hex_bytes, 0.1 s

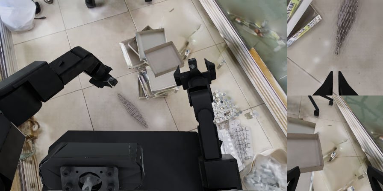R 187 648 329, 0 38 93, 94 -31 13, 99. L -158 813 307, 38 91 -19, -56 5 -83, 7. Camera 934, 0 95 30, 100 0 0

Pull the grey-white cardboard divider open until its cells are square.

80080080080080080003080B7F68367E0800828EB5
